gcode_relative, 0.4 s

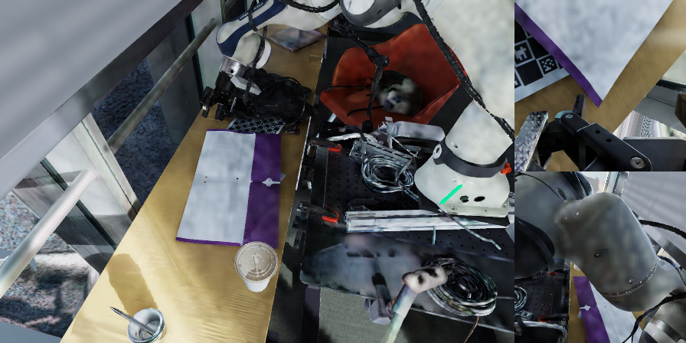R 732 -176 81, 28 57 -78, 38 68 63, 86. Camera 356 587 753, 17 -63 -76, -97 -26 0

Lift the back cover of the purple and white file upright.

G91 G1 X5.5 Y0.5 Z-1.8 A0.8 B-1.0 C0.7 S85.5
